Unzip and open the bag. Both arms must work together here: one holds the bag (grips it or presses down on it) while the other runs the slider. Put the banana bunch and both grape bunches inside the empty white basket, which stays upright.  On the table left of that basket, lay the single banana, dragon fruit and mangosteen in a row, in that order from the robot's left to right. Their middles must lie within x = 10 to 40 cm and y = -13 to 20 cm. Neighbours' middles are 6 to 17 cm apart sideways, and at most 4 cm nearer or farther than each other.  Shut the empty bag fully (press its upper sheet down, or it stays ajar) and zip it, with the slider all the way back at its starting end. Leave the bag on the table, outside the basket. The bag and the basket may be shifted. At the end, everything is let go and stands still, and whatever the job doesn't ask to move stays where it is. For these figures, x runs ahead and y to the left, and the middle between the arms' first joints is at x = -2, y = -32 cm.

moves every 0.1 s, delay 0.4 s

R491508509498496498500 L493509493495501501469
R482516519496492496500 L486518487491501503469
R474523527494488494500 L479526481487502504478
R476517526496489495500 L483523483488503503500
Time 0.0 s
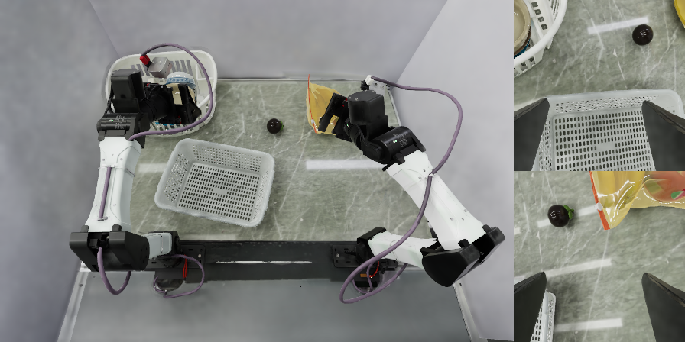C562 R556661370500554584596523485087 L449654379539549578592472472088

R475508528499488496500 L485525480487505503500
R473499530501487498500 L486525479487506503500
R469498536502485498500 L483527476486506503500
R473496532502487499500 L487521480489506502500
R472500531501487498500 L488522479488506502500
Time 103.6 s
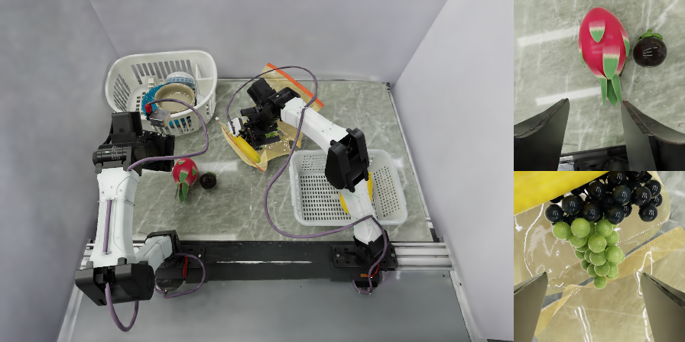C562 R505708397466591524464464586085 L431678350510580559599499484050

R506532524501492498500
R506544525501493498500
R505555524500494497500
R501561516499496497500
R499563509498497498500
R499552505498498498460
R498540505498499499460
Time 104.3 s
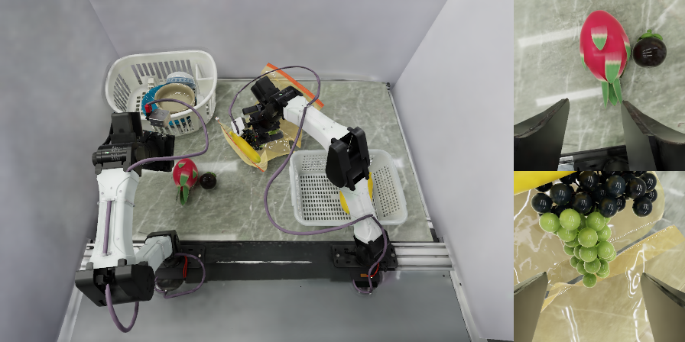C562 R507710402465590525458461582085 L431678350510580559599499484050

R498529506499499500460
R500528503497500499460
R501529502496500498460
R503530499495500497465
R503529499496500497465
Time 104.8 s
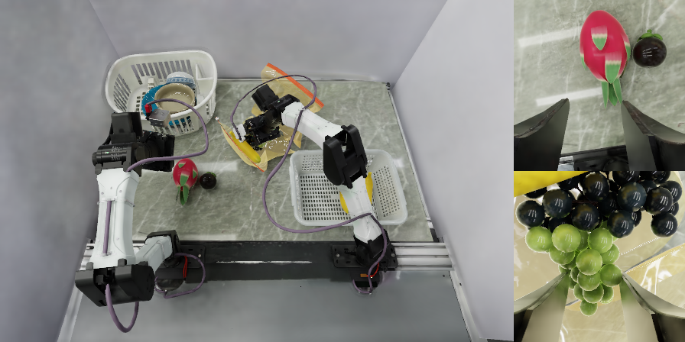C562 R506719404465590525456460580042 L431678350510580559599499484050

R503529499496500497465
R503529499496500497490
R503529499496500497490
R503516499496500497490
R503503499496500497490
R504489498496500497490
R505476497496500498490
R508458493497500498490
R510444491
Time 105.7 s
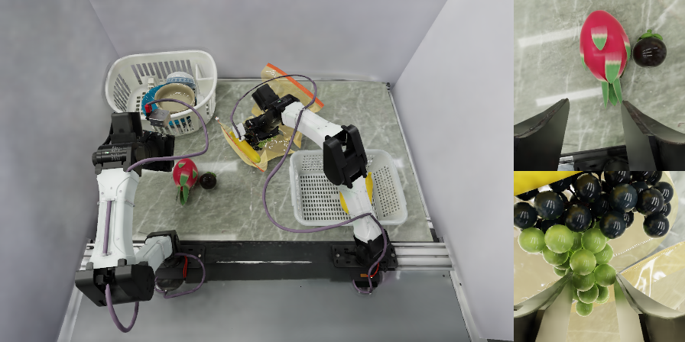C562 R506719405464590525456460580036 L431678350510580559599499484050

R514437488
R517434484
R515448486
R512464490
R509481492
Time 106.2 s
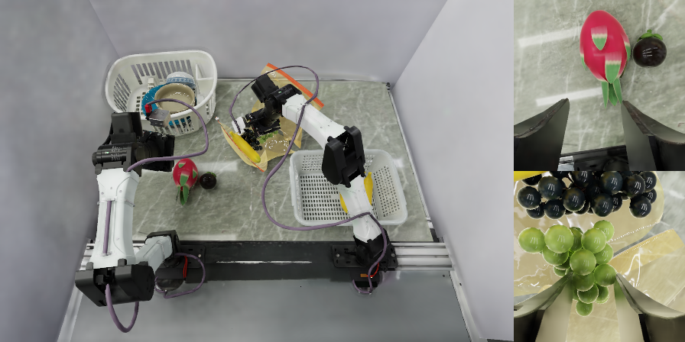C562 R507707403466591522455463581036 L431678350510580559599499484050

R507486494
R505484498
R503483501503500502490
R502483502503500502490
R501483502504500503490
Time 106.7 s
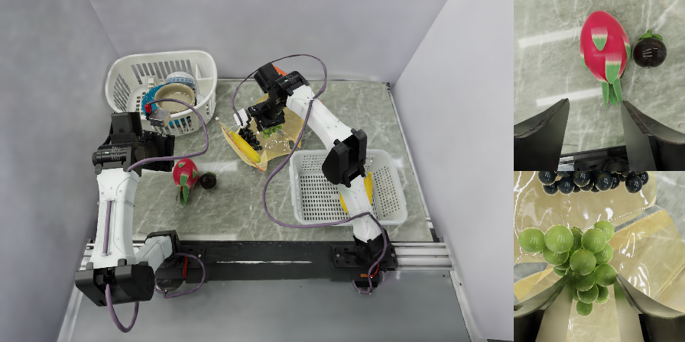C562 R510698400468593519454467582036 L431678350510580559599499484050

R500484501503500503490
R499489500503500502490
R498496500
R498505501
R498509501
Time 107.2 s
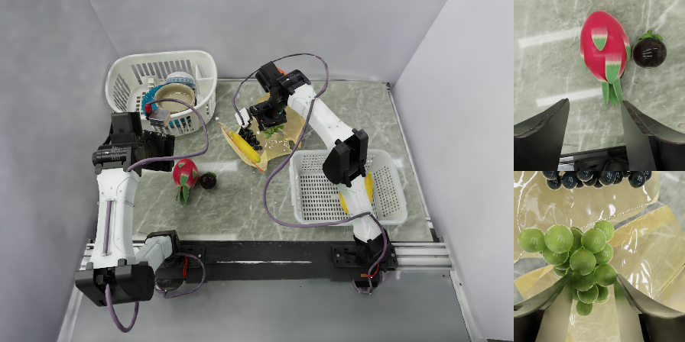C562 R511695400467592521455465582036 L431678350510580559599499484050

R498510501
R499510501
R499509500
R499506500
R499505500
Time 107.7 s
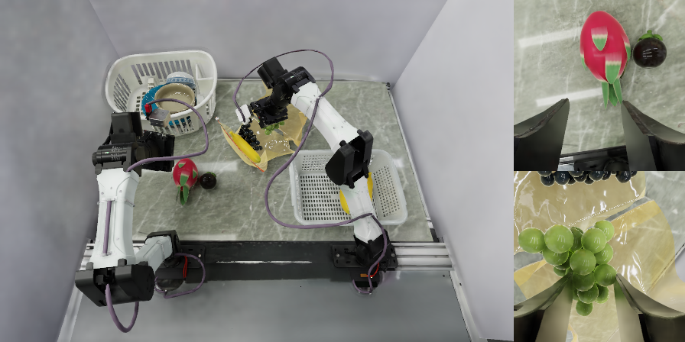C562 R510692400465591523455462581036 L431678350510580559599499484050

R500505500
R500505500
R500505500
R500504500
R501504500
R501504500
R501504500
R510501489499505500490
R520499478499510501490
R529491468499514502490
R521469479505513506490
R516453486511514510490
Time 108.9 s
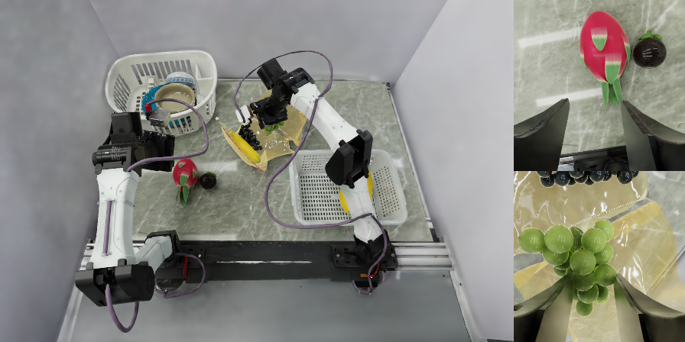C562 R511694400466591522455463581036 L431678350510580559599499484050

R518456484511515510490
R527470474506517507490
R521476480504514506490
R521477481505515506490
R523479480505516506490
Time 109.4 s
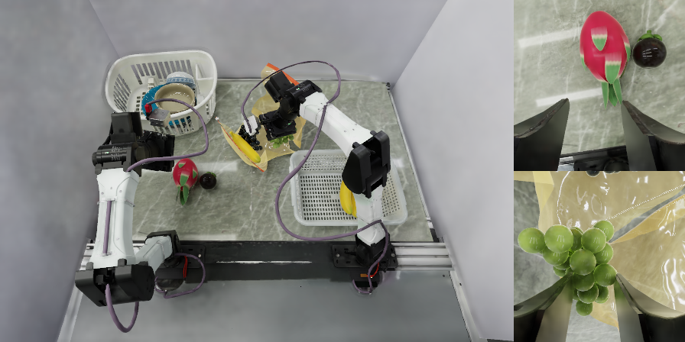C562 R520696388469592522465467588036 L431678350510580559599499484050

R530483472504518506490
R523480480504515505490
R525483478504516505490
R527489476503517505490
R534497468501519504490
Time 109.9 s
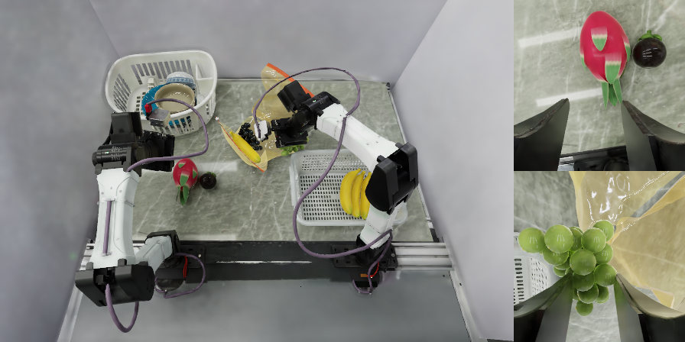C562 R529694377470591527480466592036 L431678350510580559599499484050

R526492477502515504490
R527497476501516503490
R527499476501517504490
R533504470501519504490
R532509472502519505490
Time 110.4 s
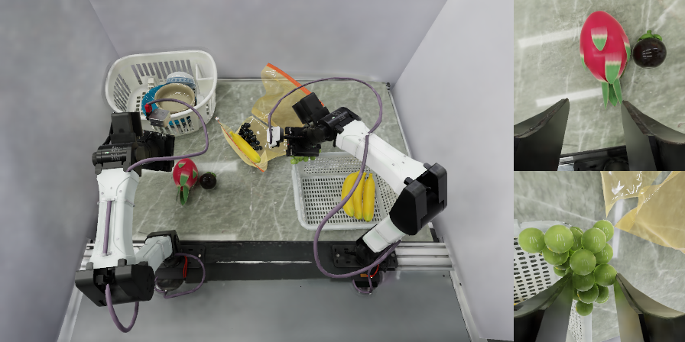C562 R539692366471590534496463593036 L431678350510580559599499484050

R528517477503518505490
R518515488503514504490
R510522498504510503490
R503525506505507503490
R501526507506505503490
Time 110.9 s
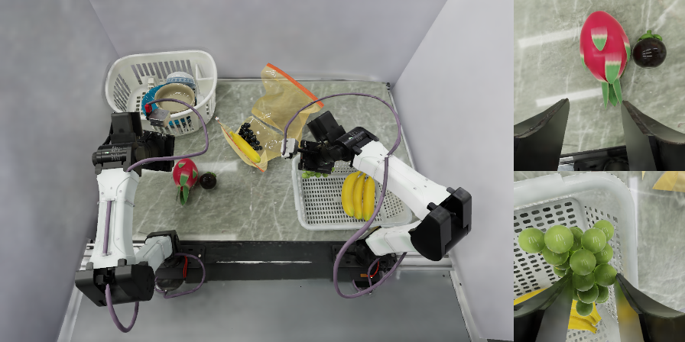C562 R549697354475590537512465593036 L431678350510580559599499484050

R500529508505504504490
R498529511506504504490
R496525512506504504490
R496524511505503504490
R496521512505503503490
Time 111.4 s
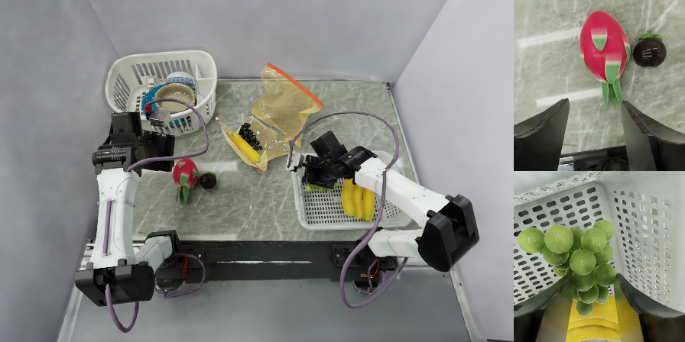C562 R553710350479591536517467593036 L431678350510580559599499484050

R497515511505503503529
R500513506503503501529
R502513502500503500527
R502505502
R503503502
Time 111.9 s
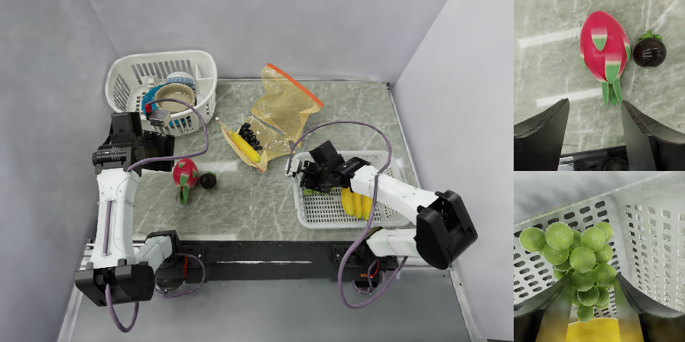C562 R551718352475588541519463591037 L431678350510580559599499484050

R503503501
R503503501
R503503501
R503502501
R503480500
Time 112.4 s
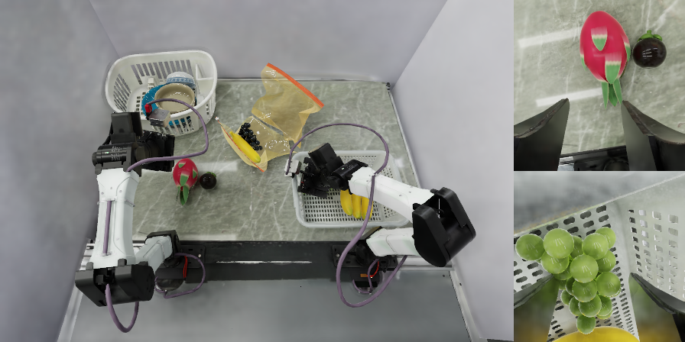C562 R551720352475588542520463591064 L431678350510580559599499484050

R503458499
R502438500
R498420503
R490420506502501503500
R486430504499503503500
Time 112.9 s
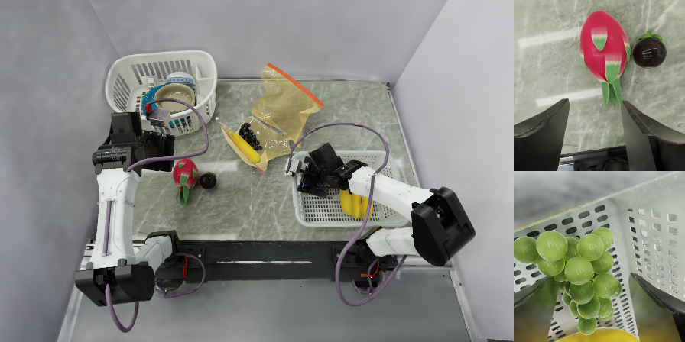C562 R552720352477589540521464591064 L431678350510580559599499484050

R478450506496507504500
R472466509494510506500
R467477510494512507500
R464478512495513509500
R460475516497513510500
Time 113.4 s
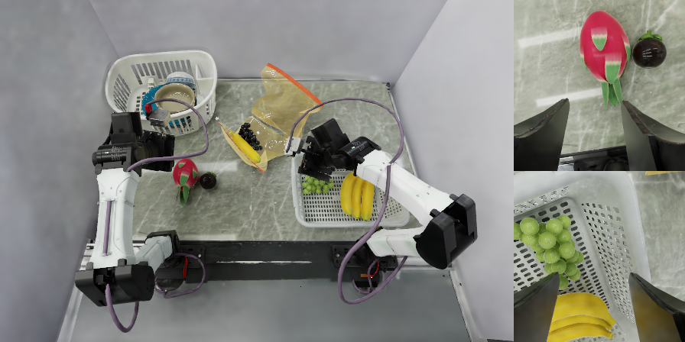C562 R548694359476586545527461588064 L431678350510580559599499484050

R457473519498513511500
R468476512499510509500
R469480512499510509500
R468482513499511509500
R460481520499512510500
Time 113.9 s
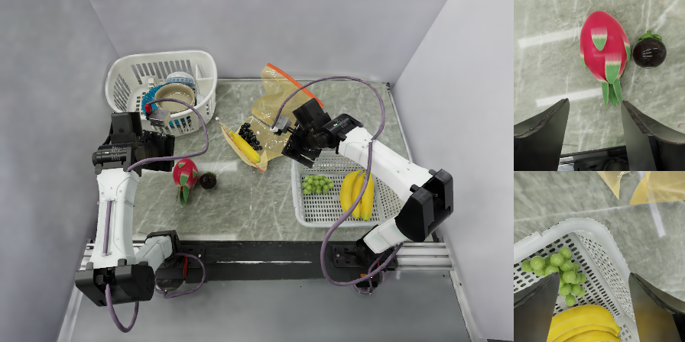C562 R535691367477587543543470585064 L431678350510580559599499484050

R456485524499512511500
R458488523498513511500
R460490522498513512500
R460491523499513512500
R459493523499513512500
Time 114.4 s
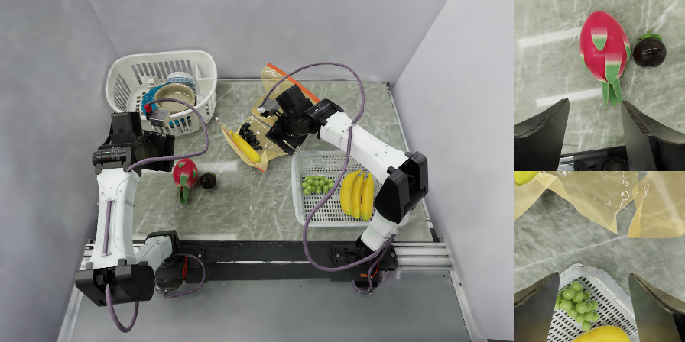C562 R523690376476586544558476578064 L431678350510580559599499484050

R458494524499513512500
R467491516500509510500
R469493515500509509508
R469493516500510509508
R463493521501511511506
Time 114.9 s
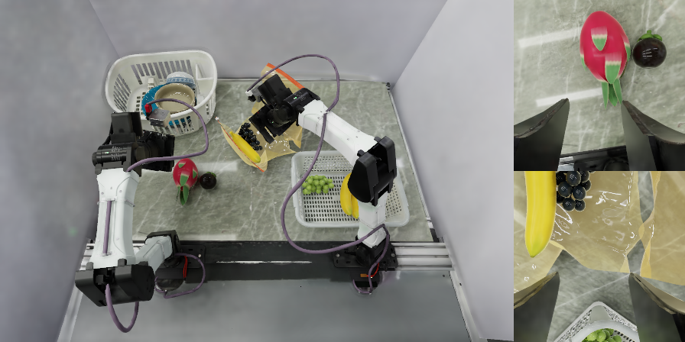C562 R510695388475585545573486567064 L431678350510580559599499484050

R469493515501508509500
R477499507500505506500
R482497504501502504500
R482494504502500504500
R482493505503499503500
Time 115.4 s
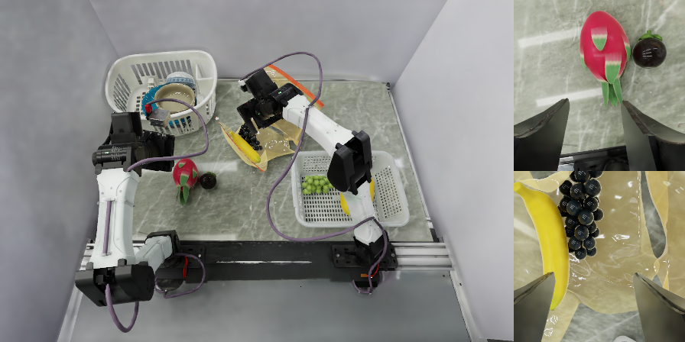C562 R500700397474584548583494556072 L431678350510580559599499484050

R482492504503498503500
R483489504504498503500
R484488502504497503500
R484486502504497504500
R484486503505497504500
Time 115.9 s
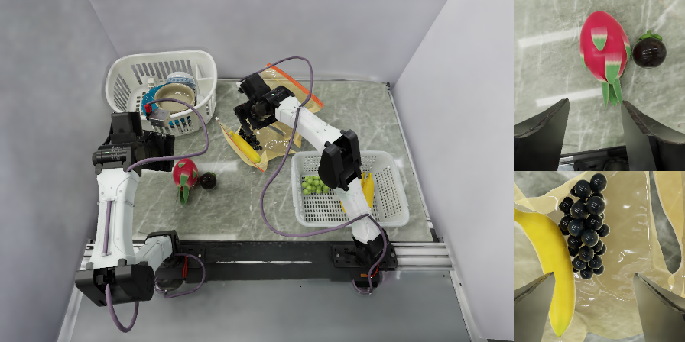C562 R498707400476585546585496553072 L431678350510580559599499484050

R482485504505497504500
R483483503505497504500
R484482502505497504500
R486481500504497504500
R486479500504497504500
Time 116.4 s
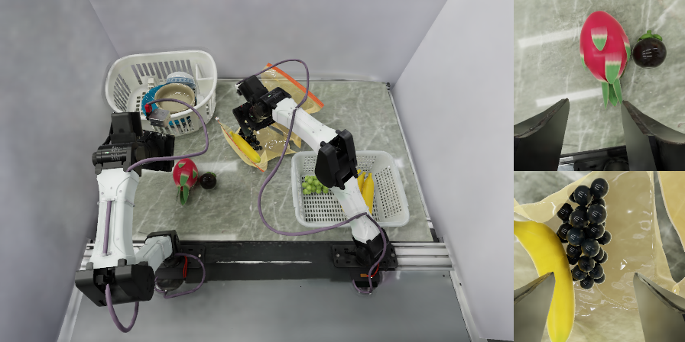C562 R497710401476586546585495553072 L431678350510580559599499484050

R487479499504497504500
R487479499504497504500
R489482498503498503500
R492486498503498502500
R496490499
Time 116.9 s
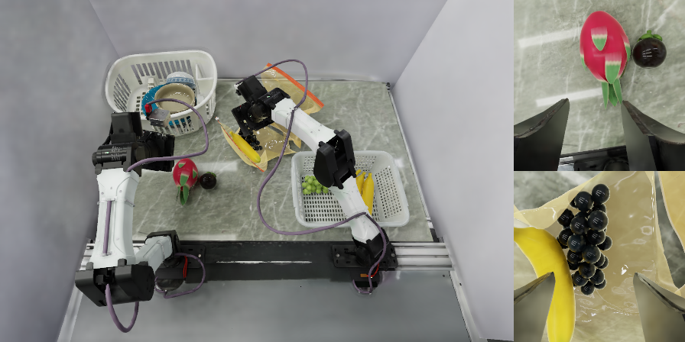C562 R496710402475585547585496553072 L431678350510580559599499484050

R501497498
R503498499
R503498500
R503498500
R503498500
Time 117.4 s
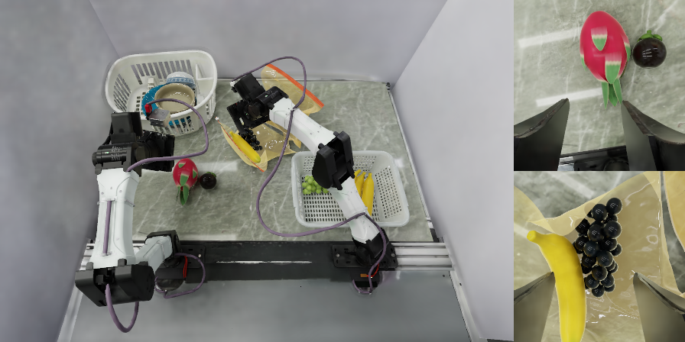C562 R492707401472583549584496554072 L431678350510580559599499484050

R503498499
R503498499
R502498499
R502497500
R501495500
R501496500
R501496500
R500497500
hold
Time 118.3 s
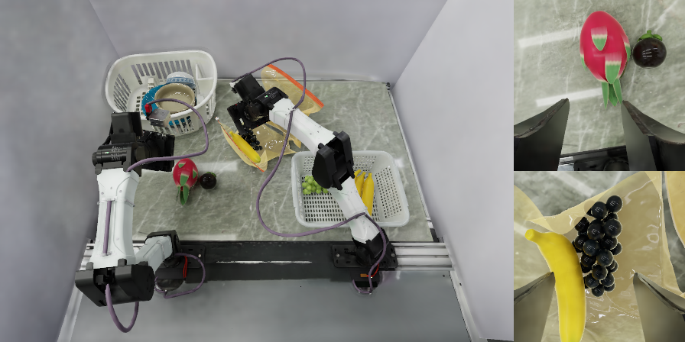C562 R492707401473583548584496554072 L431678350510580559599499484050

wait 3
R501510503496496505500
R501520506492491511500
R500529508488487515500
R500530513487485519500
R495529514489486519500
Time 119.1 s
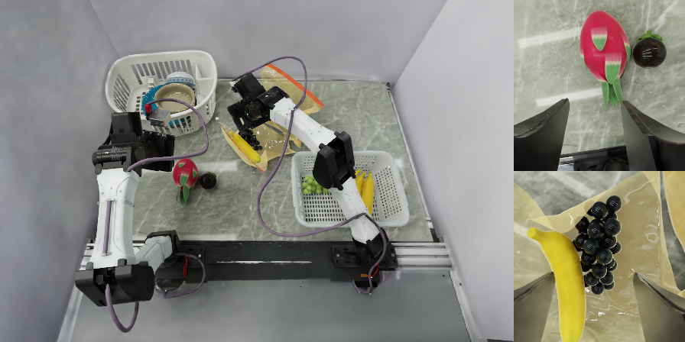C562 R492706401472583548583496555072 L431678350510580559599499484050

R490539508490487516500
R488553499491489510500
R489564495492492505500
R490556494494494503460
R491541498496496502460
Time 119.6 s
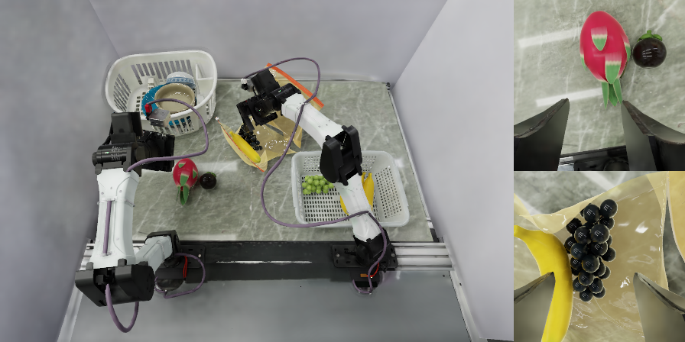C562 R496710406453580536576516563072 L431678350510580559599499484050

R491527501497497503460
R493522502498498502466
R494523503498498501472
R496524503499499500484
R497523503499499500484
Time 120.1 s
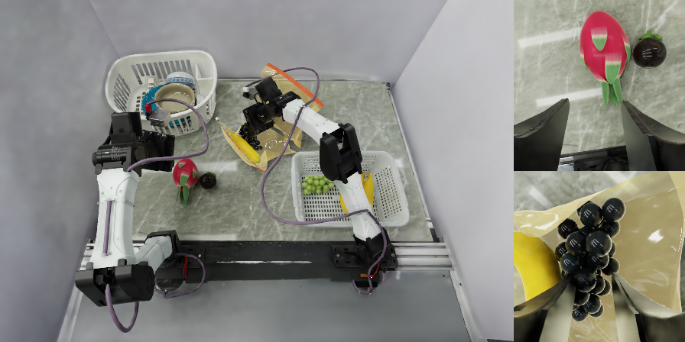C562 R495721404448580529572523566029 L431678350510580559599499484050

R497523503499499499484
R498523502
R499523502
R499509502
R499494502
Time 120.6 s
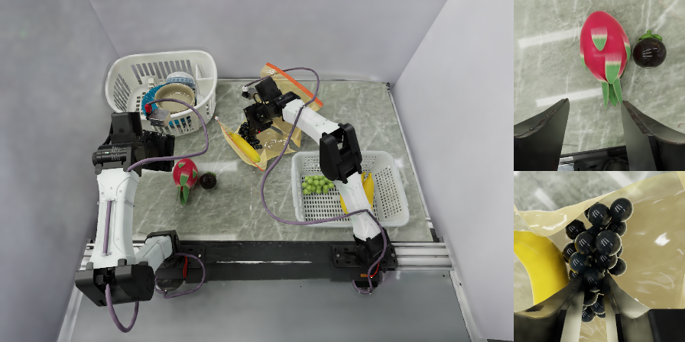C562 R494720404446579529570524567017 L431678350510580559599499484050

R499478495
R501463487
R502448472
R502434461
R499437465
R499427460500500503490
R501429457499501503490
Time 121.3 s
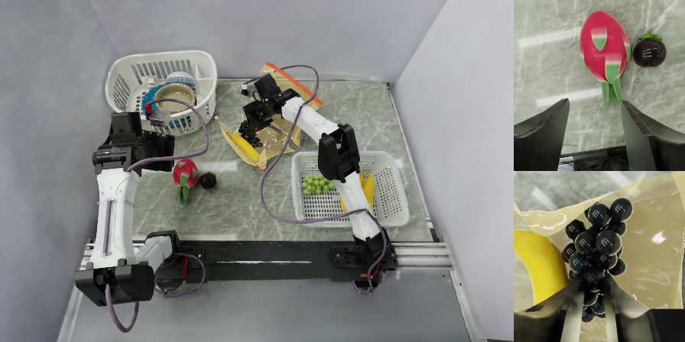C562 R494718404448581527571523566017 L431678350510580559599499484050

R505452464497502501490
R506470473496502500490
R505485482496502500490
R505494487495502499490
R505494488496502499490
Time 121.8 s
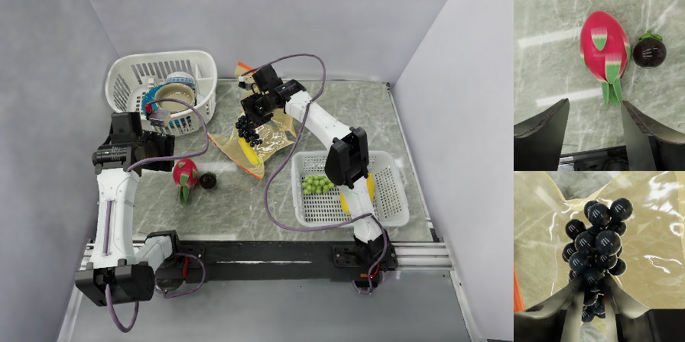C562 R493697394446579529569522569017 L431678350510580559599499484050

R504492490497501500490
R502491492
R501491493
R500490495
R499492497
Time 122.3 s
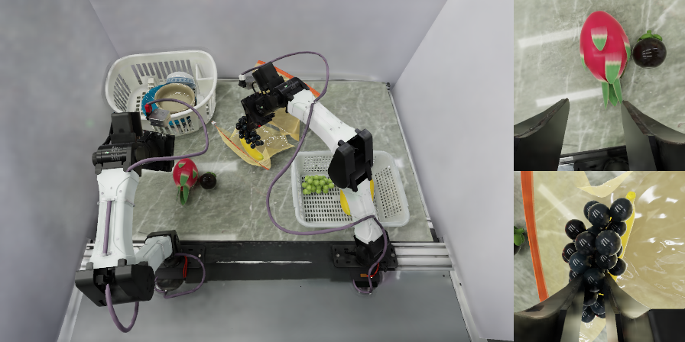C562 R494695391448581528570523567017 L431678350510580559599499484050

R498496499
R498500500
R498502500
R498502500
R498502500
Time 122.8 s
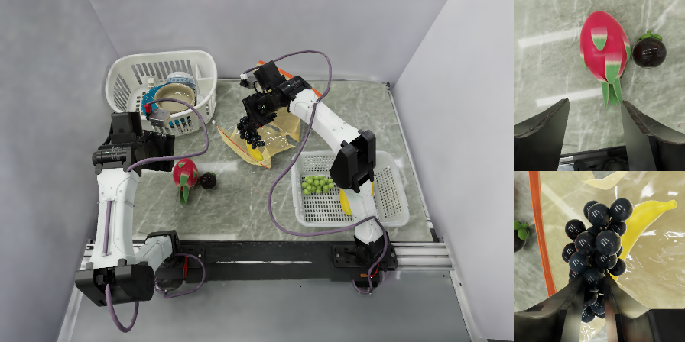C562 R494692389447580528571523567017 L431678350510580559599499484050

R498502500
R499502501
R499502501
R499502501
R500502501
R500502501
R500502501
R500502501
R500502502
R500502501
R510499491500497500490
R521496482500494500490
R532490473500491500490
R524478481503492502490
R525469485506491504490
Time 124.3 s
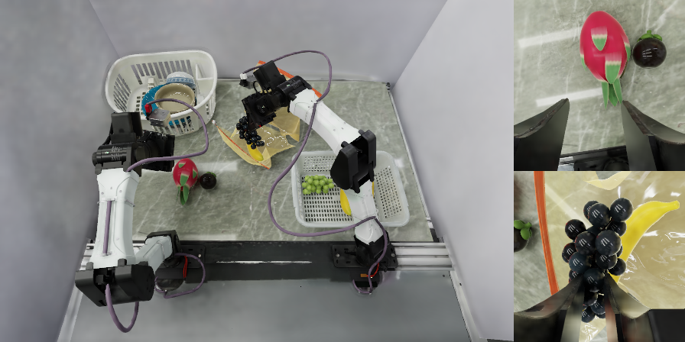C562 R494693389447580527570524567017 L431678350510580559599499484050

R529473483505490504490
R536483474502488502490
R528488480502491501490
R528489479502490501490
R530492474501489500490
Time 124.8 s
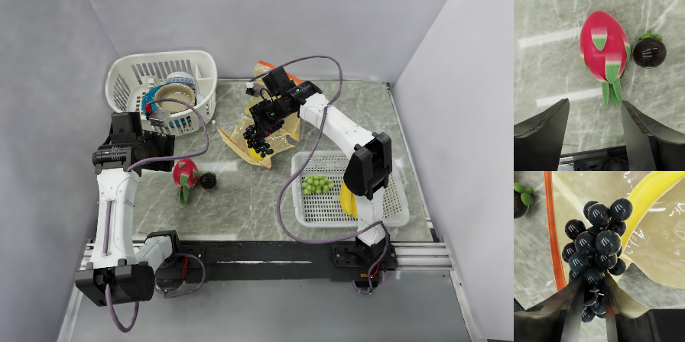C562 R503691378445581520563525573017 L431678350510580559599499484050

R536495467500488500490
R529494475500491500490
R529493474500490501490
R529496472500489501490
R535502464498488500490
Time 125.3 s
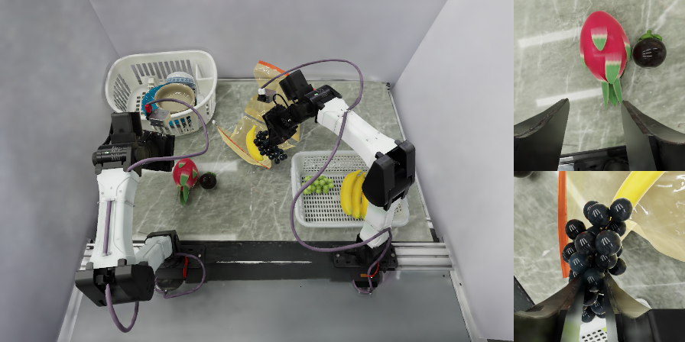C562 R513688369442580514554524581017 L431678350510580559599499484050

R529501471498491499490
R528500471499490500490
R528501469499489500490
R535506462497488499490
R528503469497490499490
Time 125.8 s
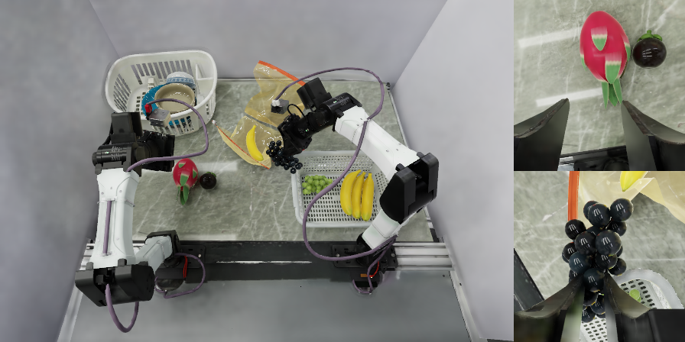C562 R524687359441580509545524586017 L431678350510580559599499484050

R527502468497490500490
R528503466497489500490
R534507459496488500490
R528504467496490500490
R527505466496489500490 L511502506500498500500
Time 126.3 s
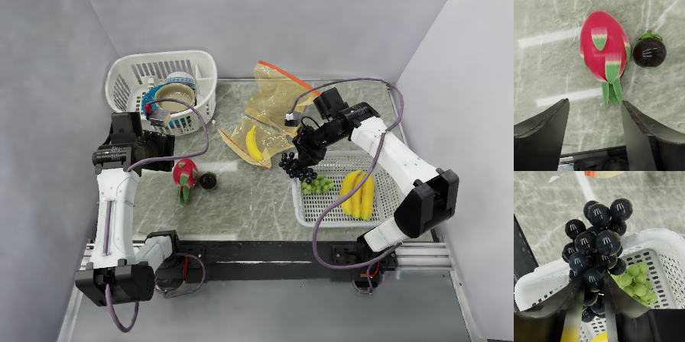C562 R532687351440580504535521591017 L431678350510580559599499484050

R527507464495487500490 L521503512500496501500
R531511460494487500490 L527505517500494501500
R528518461494489500490 L528506522500489501500
R523525466495490500490 L527506525500485501500
R516524472495492501490 L521503523501485501500
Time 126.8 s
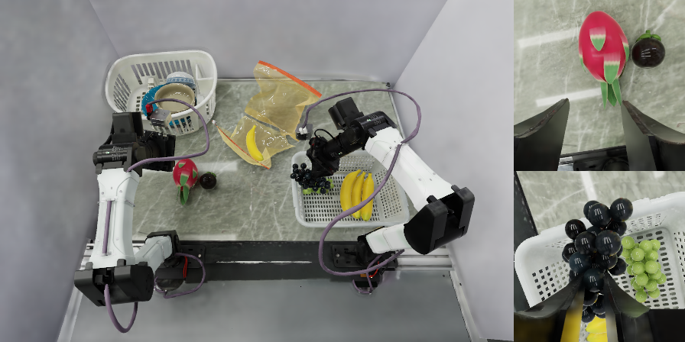C562 R542689341440580499524520595017 L435678351512580559598499481050

R510531481495495501490 L522500525503485501500
R504535489496497502490 L522494527505485501500
R501536493497498502490 L522490527506486501500
R500538498498499502490 L527490530507486501500
R498539501 L528492531506485501500
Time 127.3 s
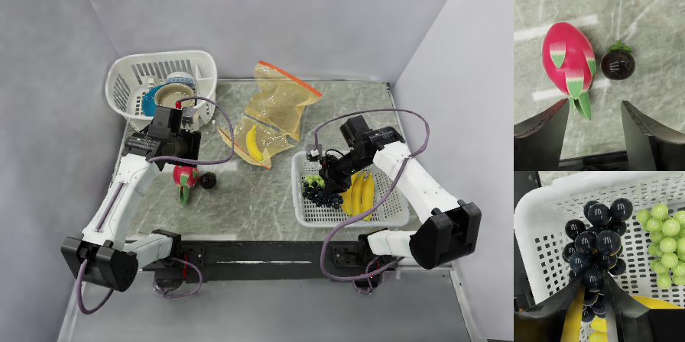C562 R551697331442581491515522596017 L449684356508584554599500486050

R498535501 L524491527506487501500
R498531500497500502490 L526492528506487500500
R498527501497500502490 L527492528506486501500
R498523500497500502490 L524491526506487501500
R499516499496500502540 L527494527505487501500
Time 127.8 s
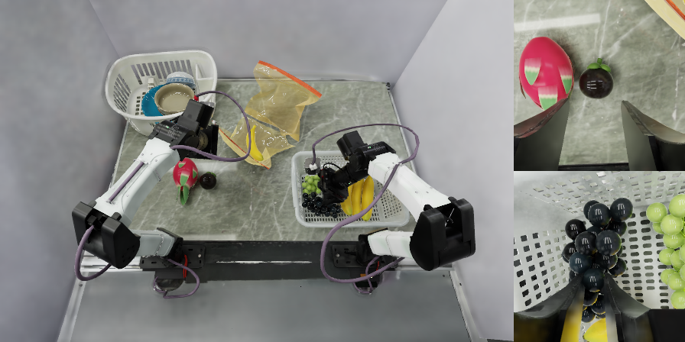C562 R552712329442581490513522597017 L461686363501584554600502494050

R499509498496500501540 L526496525504487501500
R500506497496500501540 L521494522504488501500
R501505494495500501509 L524496522503488502500
R501505492494500500505 L524497521503488503500
R502505491494500500500 L520496519503489503500
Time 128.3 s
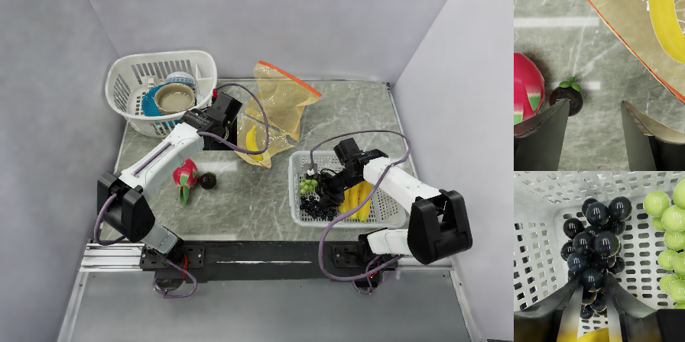C562 R551719330441580491513521597054 L474687371496583555600502504050

R502490491494500500500 L519498517502489504500
R502473492495501500500 L515499516501489504500
R502458494496501500500 L517497519502489504500
R500445501 L515503520502489504500
R500440503 L511507520501489505500
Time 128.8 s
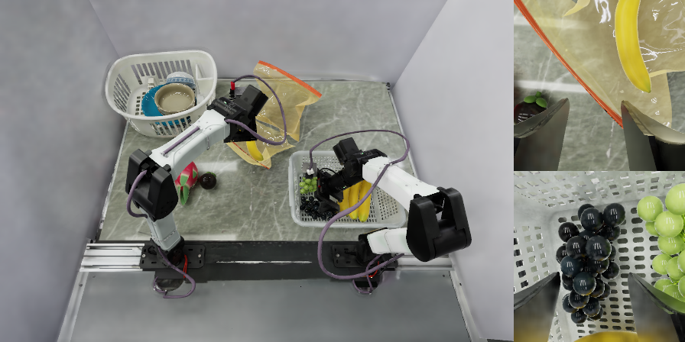C562 R551719330440580490513522597062 L487689379492583555599502512050

R502443499 L507509520501489505500
R505448501500504500500 L505513526501489505500
R507451504501508499500 L503517529501489505500
R507463503501507499500 L499512523501490505500
R507468507503512499500 L495516524501490506500
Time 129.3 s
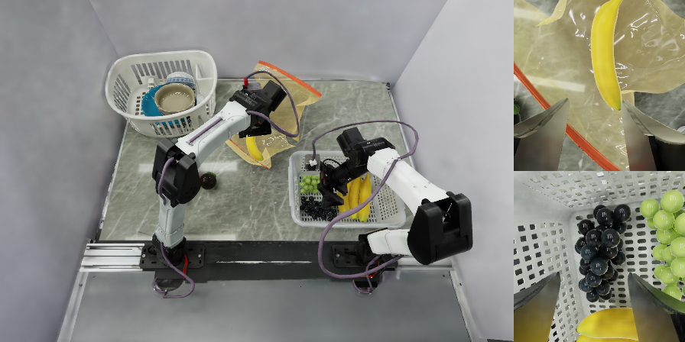C562 R551704332440579489513524596062 L496692387486583554598502521050

R508473510504517498500 L490518526501489506500
R508476511504517498500 L489513527502490505500
R510473520508521497500 L485509519502492505500
R512473528510524497500 L483501509501494505500
R514472535512528496500 L485493504502495505500
